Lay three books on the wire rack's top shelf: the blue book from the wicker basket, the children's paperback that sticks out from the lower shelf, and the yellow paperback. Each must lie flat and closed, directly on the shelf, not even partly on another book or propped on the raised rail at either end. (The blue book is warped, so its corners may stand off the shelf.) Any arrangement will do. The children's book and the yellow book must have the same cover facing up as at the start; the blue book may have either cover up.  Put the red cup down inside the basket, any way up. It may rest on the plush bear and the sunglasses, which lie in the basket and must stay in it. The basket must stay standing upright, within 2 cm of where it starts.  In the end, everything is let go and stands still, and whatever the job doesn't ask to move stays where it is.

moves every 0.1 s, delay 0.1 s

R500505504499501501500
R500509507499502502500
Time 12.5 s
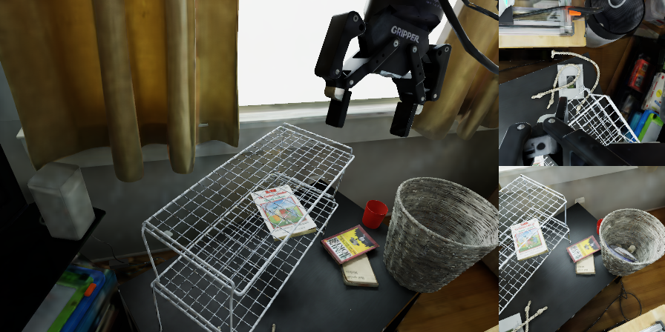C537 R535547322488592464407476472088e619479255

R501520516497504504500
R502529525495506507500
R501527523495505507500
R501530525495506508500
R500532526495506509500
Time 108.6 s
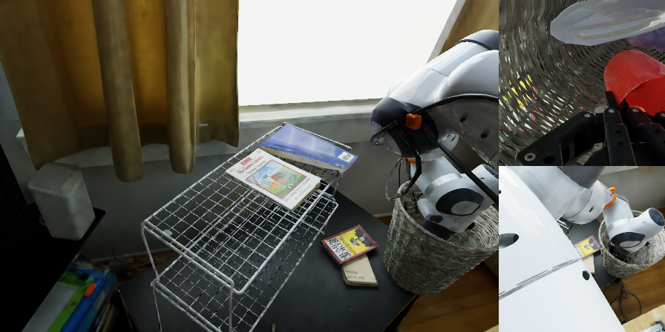C537 R635696400477597502561516422004e577548361

R505513502500500499540e507510503
R504511502500500500539
R504509502500499500529
R504508502499499500520
R504508502499500500511
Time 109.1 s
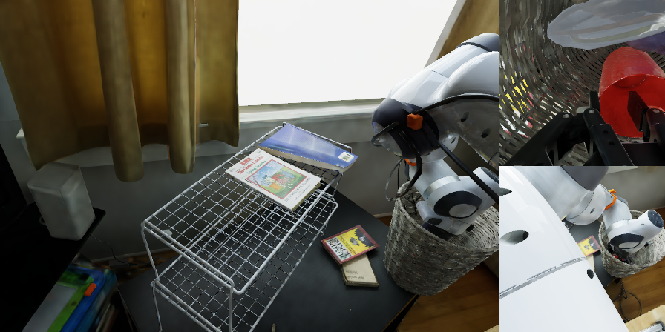C537 R636698400478597502561516422038e578549361

R504508502
R504507501
R504507499
R503506498
R501504498
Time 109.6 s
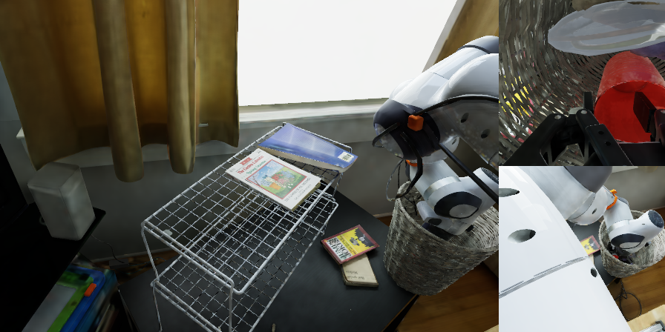C537 R637700401478597502561516422045e579550361

hold
hold
R498498500
R498498500
R499498500
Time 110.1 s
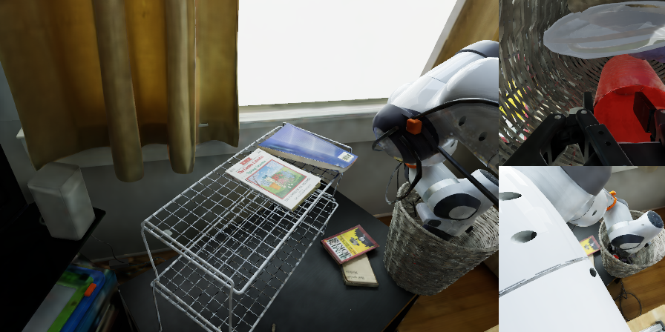C537 R637701401478598502561515422045e579552362

R499498499
R499498499
R499498499
R499498499
R499498499
R499498499
R499498499
R499498499
R499498499
R499498499
R499498499
R500498499
R500498499
R500498499
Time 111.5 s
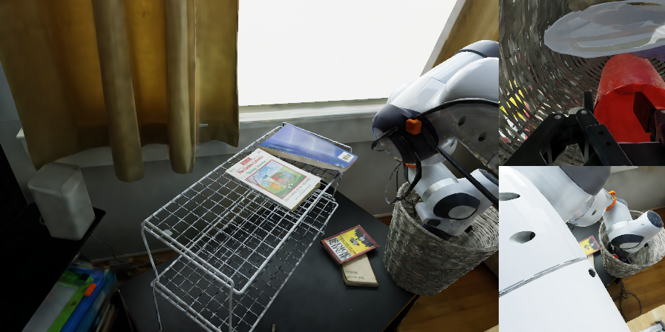C537 R637701401478598501561515422045e579552361

hold
hold
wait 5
R500497500
R500494500
R500486500
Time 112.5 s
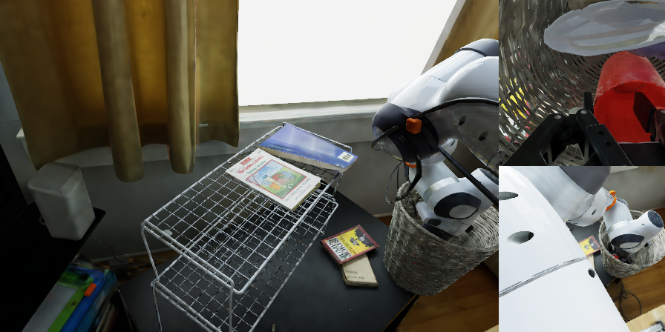C537 R637700401478597501561515422045e579551361

R501479500
R501468501
R501460501501499500500
R502449502501498500500e500455493
R503441502501497501500e501448491
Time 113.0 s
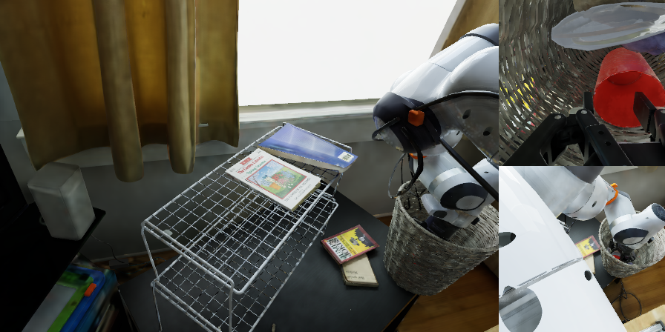C537 R638691401479598501562514423045e577545360

R504431504502495501500
R505423506503494502500
R504419506503492502500
R502418505504490502500
R499419503504486501500
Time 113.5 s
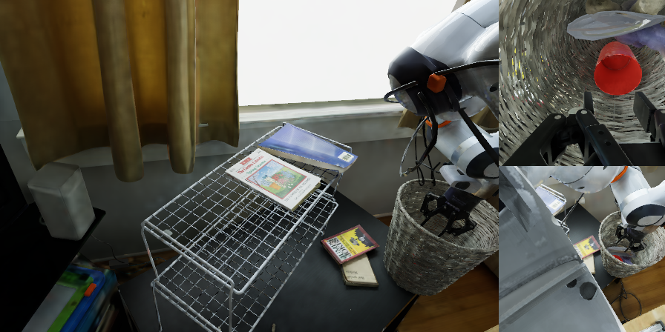C537 R642669403479598500566514427045e577529356

R496421502505483502500
R492429499504480504500e506445469
R489437496502479506500e510451471
R486451492499479509500
R484462490496479511500
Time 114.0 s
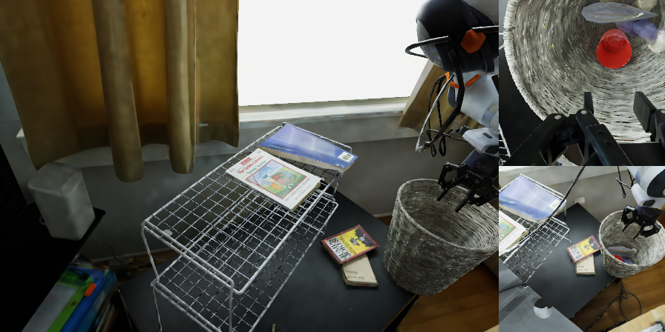C537 R642642402477597497578516440045e576510347

R483473488493479512500
R484479488491479513500
R486482491490478513500
R488483492489478513500
R488484493489478513500
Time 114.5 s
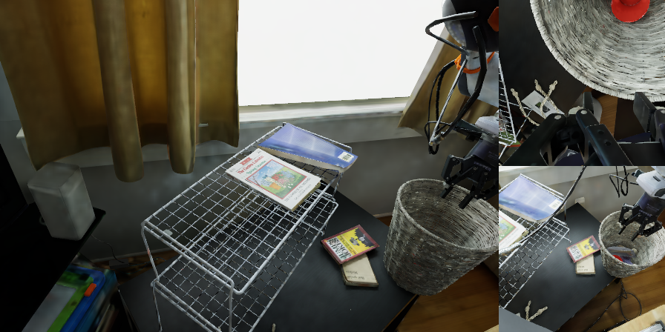C537 R634630392464590476588524458045e581504344

R488485493489478514500
R489486493488478513500
R490487492488478513500
R491488492488478513500
R491490491488477513500
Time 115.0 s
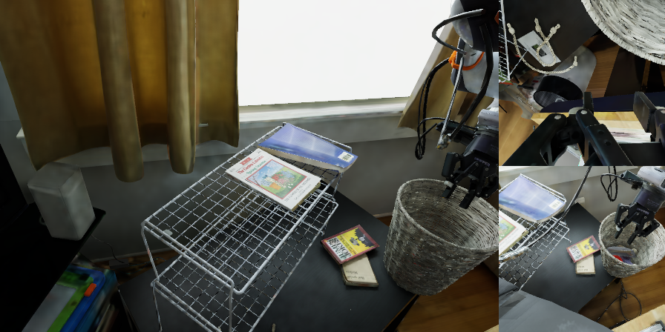C537 R628623383458577452591534474045e585505346

R492491491488477513500
R493492492487476512500
R494492492487476512500
R494493493487476513500
R495493494488476513500
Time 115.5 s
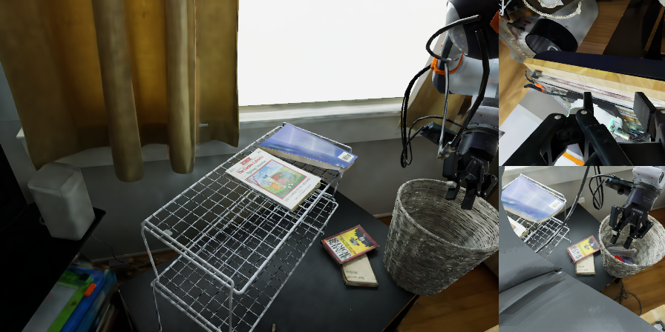C537 R623616375462560430589545491045e586508349

R495493495488476513500
R496493495488476513500
R496493496488476514500
R496494497488476514500
R496495498488476514500
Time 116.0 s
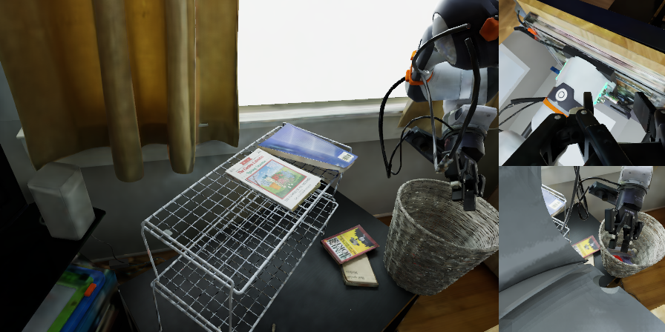C537 R620611368476542413582557505045e584512351

R497495499489476514500
R497496500489475514500e491515506
R496496501489475514500
R496496502489475514500
R496497504490477513500
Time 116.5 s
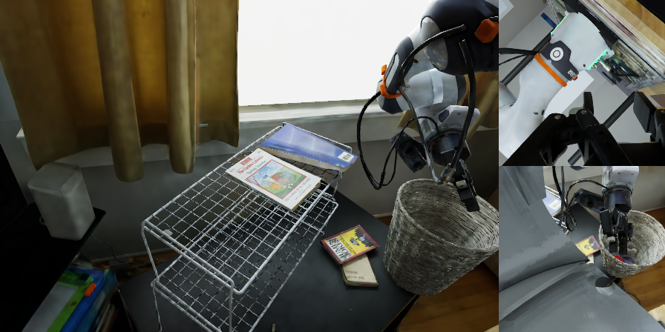C537 R620607364495528404571569516045e581514352

R496498505491479512500
R496500506493484510500
R496501506495488509500
R497503506497492507500
R498504506498495506500
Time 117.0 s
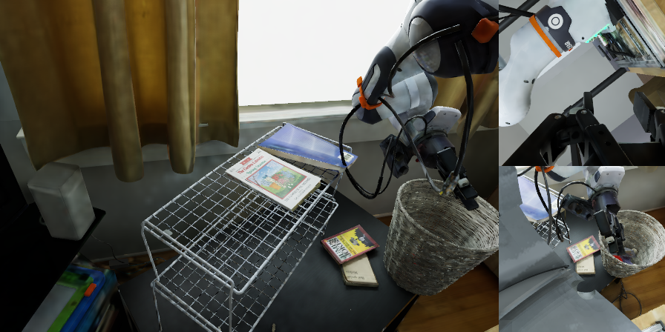C537 R619604363515518403558578523045e577515350

R498505506499497505500
R497505506499498504500
R497505506499498504500
R497505506499498504500
R497505506499498503500
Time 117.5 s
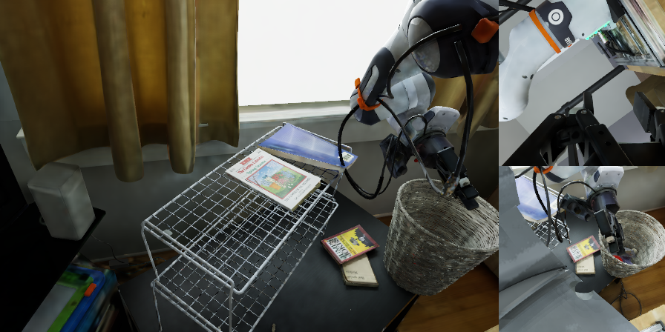C537 R619604363517517403555580524045e576515350

R498504506
R500504505
R502503503
R502502502
hold
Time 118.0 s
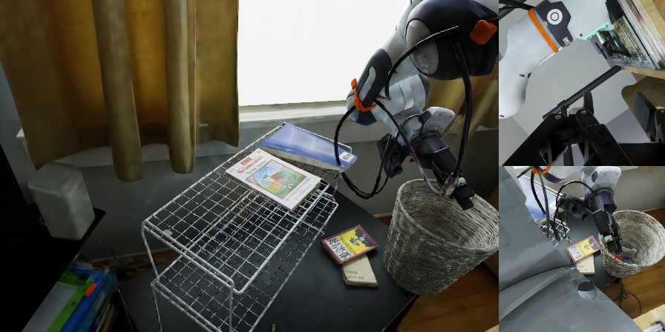C537 R618605364518517403553581524045e576516351

hold
hold
R498499499
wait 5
R500499499500498500500
R500499499500496501500
R500499498499491504500
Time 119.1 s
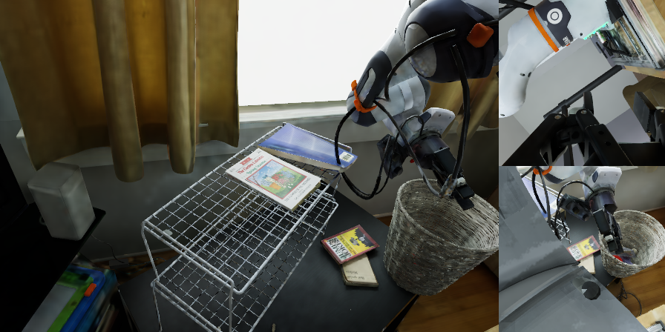C537 R619605365518516403553581524045e577517351

R501500498497486506500
R502501497496481509500
R502503496496477510500
R503504496497475512500
R503505496497474512500
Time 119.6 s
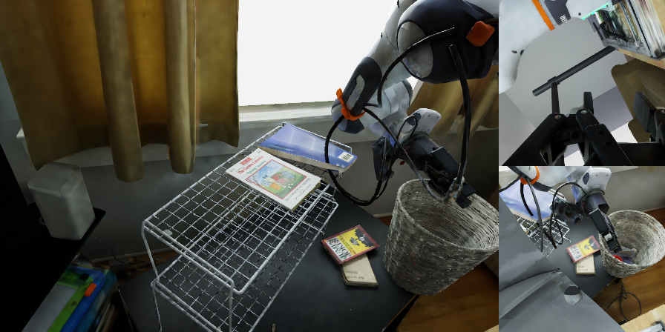C537 R619604366536512407543586527045e572516349

R503505497497474513500
R504505497496475513500
R505506497496475513500
R505507498496475513500
R505508498496475513500
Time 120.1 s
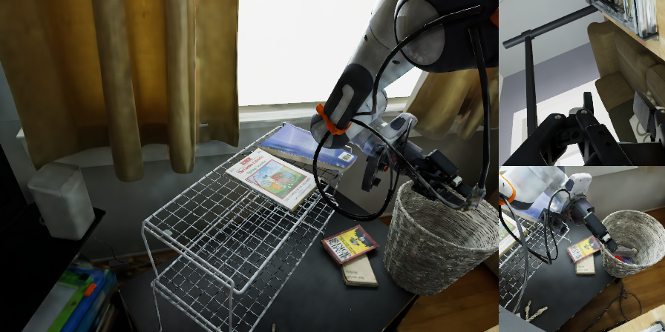C537 R618606367562511423522592531045e567511342

R504508499495475513500
R503509499495474513500
R503510499495474513500
R503512500495474513500
R503512500495474513500
